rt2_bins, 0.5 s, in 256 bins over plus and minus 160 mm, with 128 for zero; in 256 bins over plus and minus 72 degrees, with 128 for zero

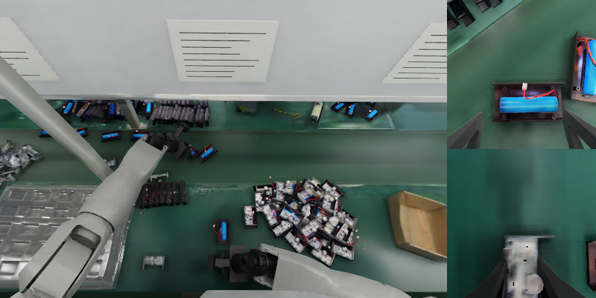R 195 49 21, 1 49 -87, 100 -1 1, 28. L 652 231 31, 43 -33 -84, -61 -79 0, 76. Base. Head 0 60. Camera 163 62 878, 49 -1 -87, 0 -100 1

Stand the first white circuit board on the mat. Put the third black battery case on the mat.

0 126 131 129 129 128 128 255 128 126 128 128 128 128 38 128 128 128 128 128
